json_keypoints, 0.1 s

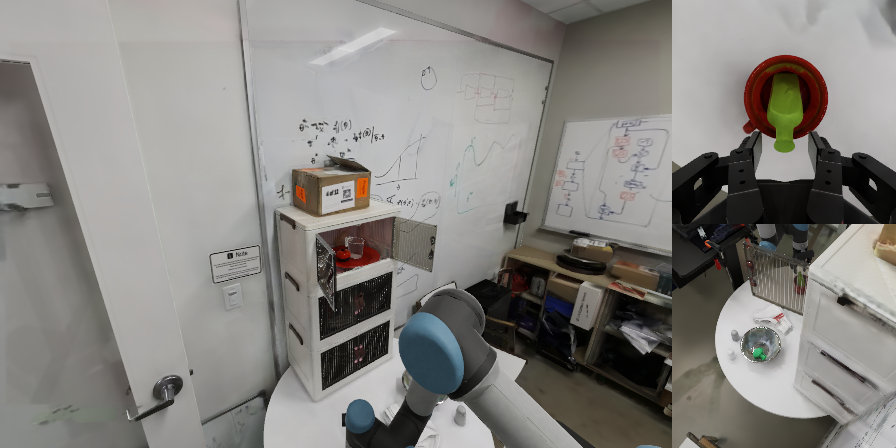R 488 292 128, 12 -7 -99, -48 -87 0, 42. Camera 33 616 1107, 83 -47 -31, -50 -87 -1
{"arm": {"points": [473.8, 299.8, 247.1, 503.3, 318.7, 128.2, 473.2, 264.4, 128.3]}}

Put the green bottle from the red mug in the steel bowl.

{"arm": {"points": [475.2, 299.2, 238.4, 504.6, 318.2, 119.5, 474.5, 264.0, 119.5]}}
